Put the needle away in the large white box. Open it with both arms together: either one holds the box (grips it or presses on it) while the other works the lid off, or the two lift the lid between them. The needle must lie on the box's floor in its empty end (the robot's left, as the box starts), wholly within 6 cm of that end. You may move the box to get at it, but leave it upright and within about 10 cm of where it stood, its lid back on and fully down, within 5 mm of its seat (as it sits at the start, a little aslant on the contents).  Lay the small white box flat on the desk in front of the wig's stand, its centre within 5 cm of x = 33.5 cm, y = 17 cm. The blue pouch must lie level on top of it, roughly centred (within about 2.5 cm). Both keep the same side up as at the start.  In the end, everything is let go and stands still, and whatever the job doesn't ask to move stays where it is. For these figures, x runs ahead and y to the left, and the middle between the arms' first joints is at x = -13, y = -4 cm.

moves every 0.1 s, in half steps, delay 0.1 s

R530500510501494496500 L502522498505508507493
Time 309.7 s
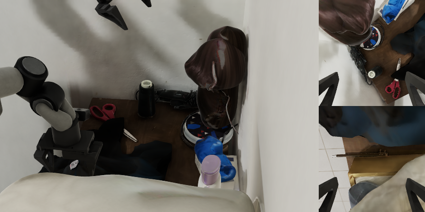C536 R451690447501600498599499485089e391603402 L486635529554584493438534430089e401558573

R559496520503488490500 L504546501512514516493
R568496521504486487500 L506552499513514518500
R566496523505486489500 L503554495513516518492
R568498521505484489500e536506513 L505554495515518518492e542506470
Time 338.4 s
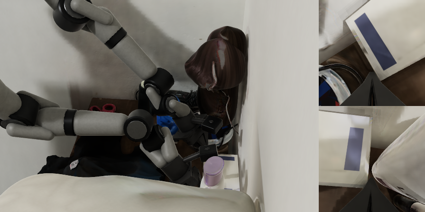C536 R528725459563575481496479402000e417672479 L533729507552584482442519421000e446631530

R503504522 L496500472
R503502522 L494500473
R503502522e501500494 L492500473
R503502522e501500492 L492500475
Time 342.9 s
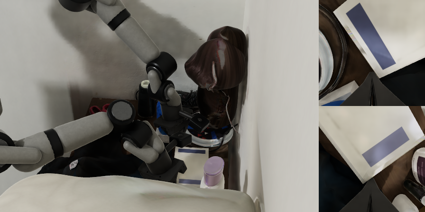C536 R508723466533594509576479438000e415662435 L513726512516598487438500421000e448620537

R519476489492482497500 L551478517493498481500
R518484485487480496500 L556488525493496477500
R512494484488482498500 L548496528495496478500
R509496481490488497500 L536498527498496484500
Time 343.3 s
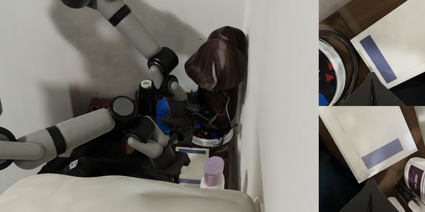C536 R510720467532594510584476450000e417658433 L522723511529594480438502422000e448619538

R515494478486480498500 L520502528501496494500
R520492481481470497500 L512502527504496497500
R522490481479466497500 L510500525504496497500
R521490477479466497500 L507500521
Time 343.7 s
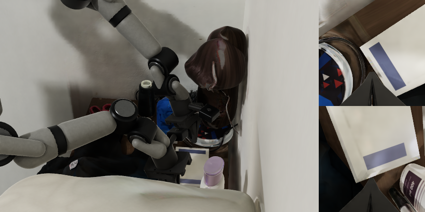C536 R512721466530595507591473470000e419653431 L524723512531593479438503421000e448619539

R521490479481470497500 L507500521
R521490479482472499500 L507500521
R516492484486478498500 L504500516
R518490485487478496500 L504500514
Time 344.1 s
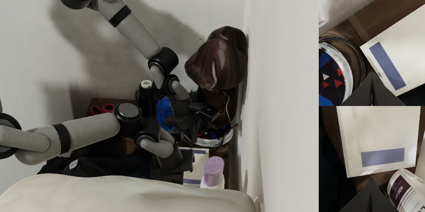C536 R514720464529596503595472492000e421649430 L524723513531593480439503421000e448619539

R516492486486474498500 L503500510
R514492482486480498500 L503500506
R512490486494492497500
R509492491
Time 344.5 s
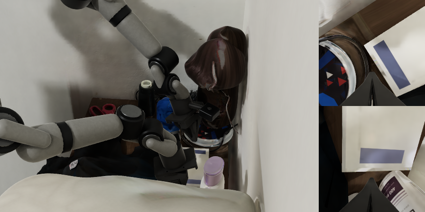C536 R516720464529596501596472506000e422646430 L525723514532593480439504421000e448620539

R507496489
R507496491
R505496491
R505496493
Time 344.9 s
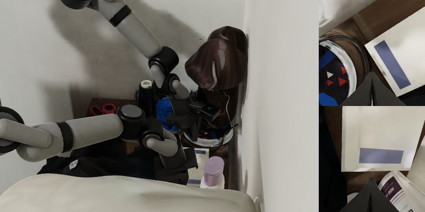C536 R516720464528596500596472506000e422646430 L525723514532593480439504421000e448620539

R505496495
R504496497
hold
hold
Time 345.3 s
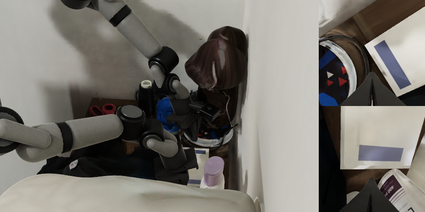C536 R516720463529596500596471506000e422646430 L525723514532593480439504421000e448620539

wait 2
R506502499495500497500 L504508499496500499500
R508506499494500497500 L508518499492500497500
R506516501 L503526495492500499500
R501524508498500500500 L496528488
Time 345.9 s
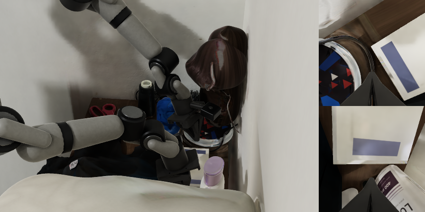C536 R518720461531595497595469507000e423646430 L527726517534592479440504420000e448622539

R499528510 L495524478
R496528513 L494520473
R493522511 L495512477
R496514515 L495504477
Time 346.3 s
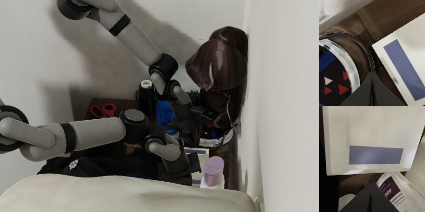C536 R518723462531595496595469507000e424647433 L526730516534592479440504420000e448626537

R498508516 L497498476
R497508519 L496498474
R496508517 L496496474
R496510513 L497496476
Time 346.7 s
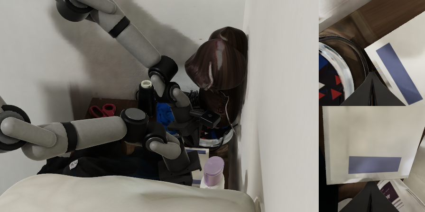C536 R519724464532595497595468508000e424648434 L526730513534592478440503420000e447626535

R494512515 L497496476
R494510517 L497496478
R492510517 L497498478
R490510516 L499496478
